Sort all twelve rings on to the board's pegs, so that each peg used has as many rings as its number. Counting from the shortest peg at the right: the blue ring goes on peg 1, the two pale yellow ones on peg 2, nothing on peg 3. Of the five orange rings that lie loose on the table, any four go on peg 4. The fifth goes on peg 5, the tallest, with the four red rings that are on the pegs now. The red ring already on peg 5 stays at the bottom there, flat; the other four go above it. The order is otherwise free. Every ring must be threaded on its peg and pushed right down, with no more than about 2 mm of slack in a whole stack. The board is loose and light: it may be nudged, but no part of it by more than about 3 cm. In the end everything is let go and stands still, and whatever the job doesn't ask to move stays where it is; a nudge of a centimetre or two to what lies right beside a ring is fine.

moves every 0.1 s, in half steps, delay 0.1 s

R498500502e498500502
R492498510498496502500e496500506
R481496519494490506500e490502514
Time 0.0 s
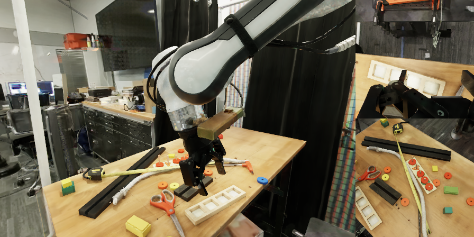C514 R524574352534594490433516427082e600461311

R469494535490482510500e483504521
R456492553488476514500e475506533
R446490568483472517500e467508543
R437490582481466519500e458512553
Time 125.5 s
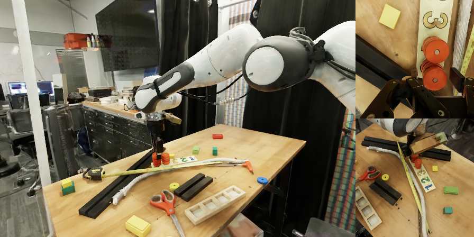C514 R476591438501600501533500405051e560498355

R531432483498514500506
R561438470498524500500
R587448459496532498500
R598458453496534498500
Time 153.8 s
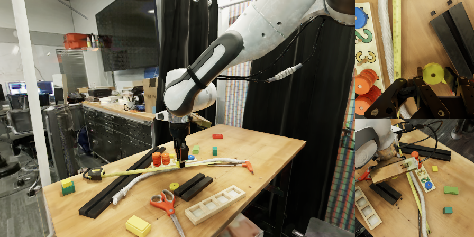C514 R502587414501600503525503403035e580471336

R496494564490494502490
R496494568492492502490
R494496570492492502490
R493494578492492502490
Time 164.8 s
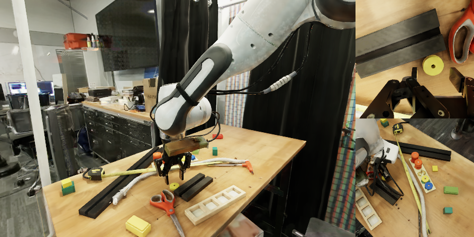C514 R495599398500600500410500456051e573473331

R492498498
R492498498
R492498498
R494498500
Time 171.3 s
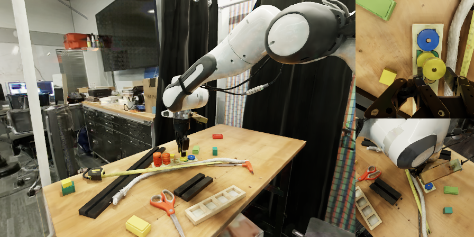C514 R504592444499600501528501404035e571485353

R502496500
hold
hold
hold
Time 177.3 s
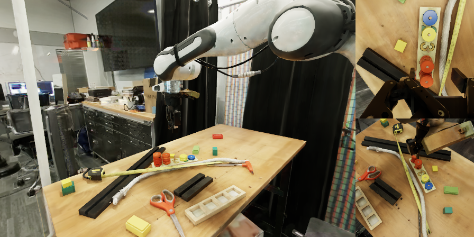C514 R493564444497600500531501405057e571485352

R486486492500506492500
R488484492500506492500
R488482490500506492500
R490480490500506492500
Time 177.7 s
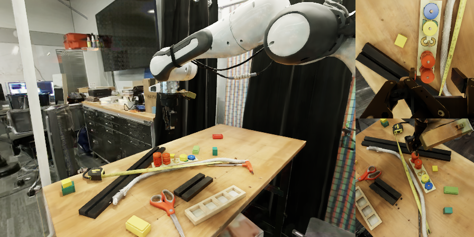C514 R490565443497600500531501405057e570486352

R490480490500506492500
R494480492500506492500
R500480492500506492500
R506482494500508492500
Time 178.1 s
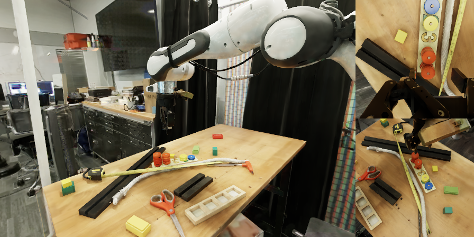C514 R487565443497600500532501405057e568487352

R508482494500508492500
R510480494500506492500
R510480492500506492500
R508482496500504494500
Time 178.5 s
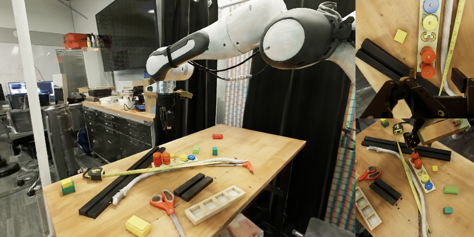C514 R488564442498600499530500405057e568488353

R506488498502504494500
R506494500
R506500500
R504502500
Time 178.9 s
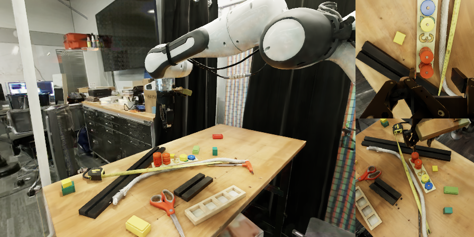C514 R488562442501600500528500404057e568488352

R504502500
hold
hold
hold
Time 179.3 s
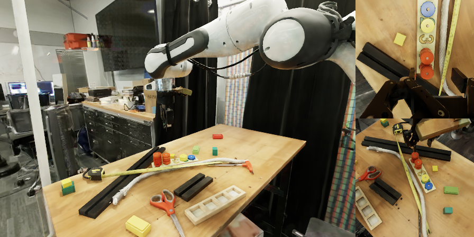C514 R488562442501600500528500404057e568488352

hold
hold
hold
hold
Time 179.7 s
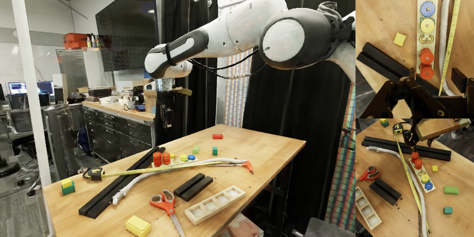C514 R488562442501600500528500404057e568488352

hold
hold
hold
hold
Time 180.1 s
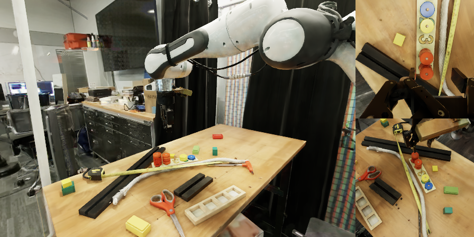C514 R488563442501600500528500404057e568488352

hold
hold
hold
hold
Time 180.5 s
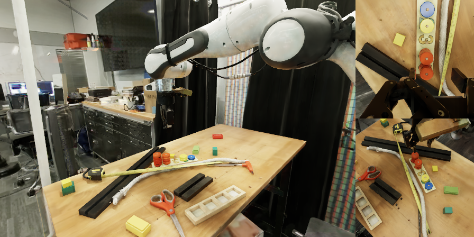C514 R488563442501600500528500404057e568488352

done
